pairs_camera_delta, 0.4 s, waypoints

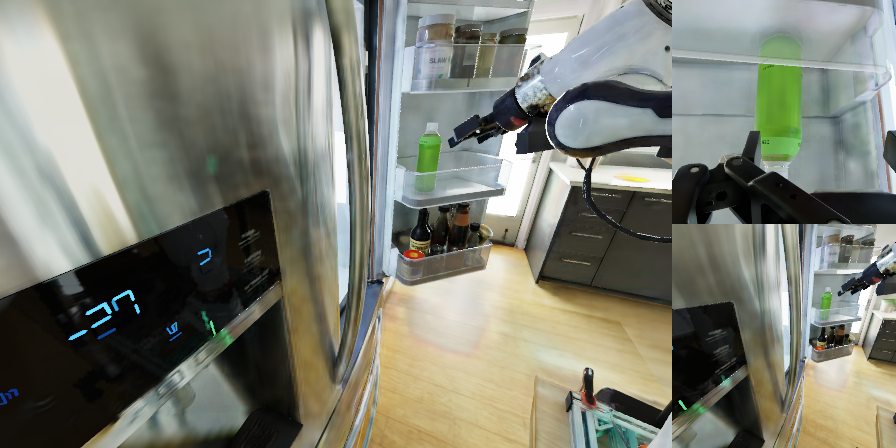R 314 -200 659, -31 20 93, -92 20 -35, 88. Camera 607, -3 -90 -43

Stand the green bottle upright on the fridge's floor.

position x=-2 y=-23 z=+64 rotation rx=+0.8 ry=+2.1 rz=+1.2
